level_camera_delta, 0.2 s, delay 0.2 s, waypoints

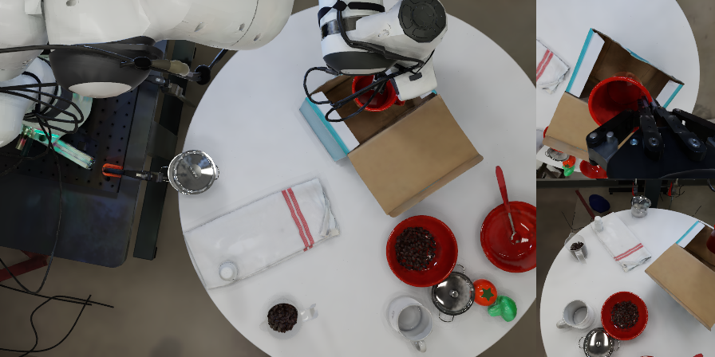R 222 1154 257, 2 100 0, 42 -1 91, 5. Camera 1403, 0 100 4, 100 0 0

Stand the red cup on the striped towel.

R487494498499500503495
